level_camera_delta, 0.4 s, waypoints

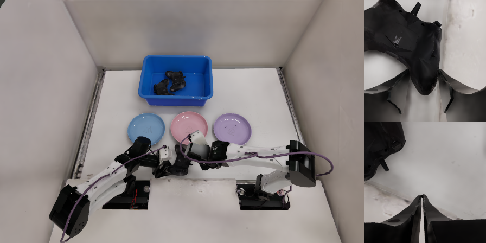R 94 878 284, -12 90 43, 86 -12 50, 2. L -68 930 267, 88 48 -1, 10 -21 -97, 46. Camera 967, -1 87 49, 100 1 0

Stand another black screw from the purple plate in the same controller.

R440460500553542522498 L500500501500500500497
